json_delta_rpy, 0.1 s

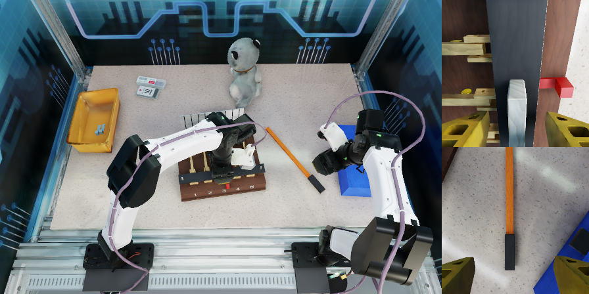R 249 -311 150, 36 23 -90, 54 -84 0, 60. L 240 4 85, -1 1 -100, -99 -14 1, 41. Camera -173 7 956, 50 0 -87, -1 -100 0

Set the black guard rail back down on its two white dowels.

{"left": {"position": {"x": -0.2, "y": 0.3, "z": 5.1}, "grip": 0.45}}
